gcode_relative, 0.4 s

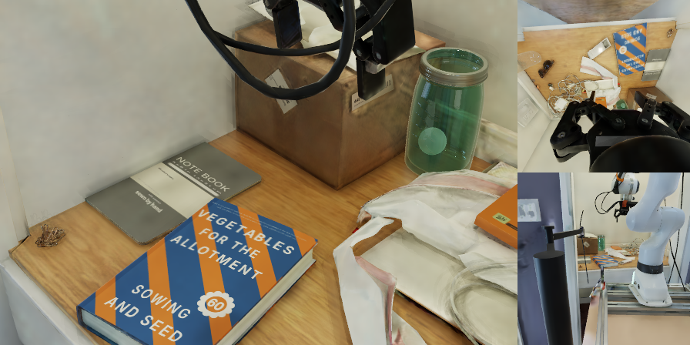R 535 80 331, 22 8 -97, -9 99 6, 88. Camera 220 -306 574, 45 69 -57, 84 -54 0

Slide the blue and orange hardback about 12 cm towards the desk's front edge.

G91 G1 X49.4 Y75.4 Z-119.6 A-1.1 B-0.5 C6.4 S87.6
